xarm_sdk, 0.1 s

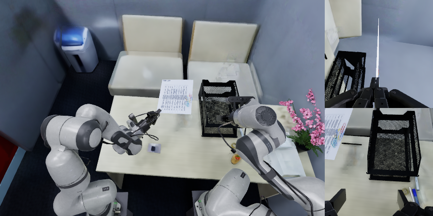R 351 -364 402, 49 0 -87, -1 -100 0, 88. L 514 -13 223, 71 -70 10, 3 17 98, 2. Camera -143 -1 1271, 54 -3 -84, -2 -100 2
right.set_servo_cartesian([351.3, -364.4, 402.2, -179.7, -29.1, -0.9])
right.set_gripper_position(850)
left.set_servo_cartesian([514.0, -13.3, 222.9, 84.0, 8.2, 44.6])
left.set_gripper_position(18)

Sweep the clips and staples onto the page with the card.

right.set_servo_cartesian([349.6, -364.4, 402.7, -180.0, -29.2, -0.8])
left.set_servo_cartesian([525.4, -63.2, 223.6, 84.7, 7.5, 44.6])
left.set_gripper_position(1)
